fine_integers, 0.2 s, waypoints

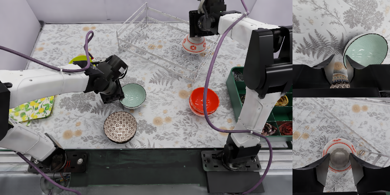R 524 -232 134, 76 7 -65, 11 -99 2, 49. L 237 111 56, 43 -3 -90, 27 -95 16, 27. Camera -136 -8 706, 50 0 -87, 0 -100 0
52420,-23215,13435,-28190,-1777,-13108,4942,23666,11125,5623,29312,4541,6621,2735

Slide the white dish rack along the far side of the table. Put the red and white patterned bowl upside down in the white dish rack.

52693,-23099,11954,-28242,-1788,-13034,784,23937,10473,5961,28988,4522,6565,2696
